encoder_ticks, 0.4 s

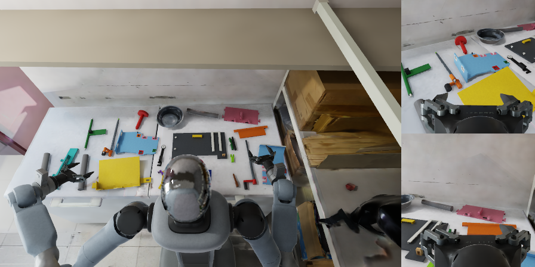R joints -96 62 72 133 39 -35 -23, 419 -347 164, 93 23 -29, 24 -97 -1, 103. L joints 121 -39 -109 -93 -38 24 76, 298 573 162, 71 -39 -58, -48 -88 0, 103. Camera -174 -43 1177, 56 1 -83, 1 -100 -1
953,2759,2865,3564,2497,1653,1784,103,3425,1600,813,992,1618,2318,2911,103

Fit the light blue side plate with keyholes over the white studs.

953,2759,2865,3564,2497,1653,1784,103,3445,1642,827,986,1631,2256,2873,64
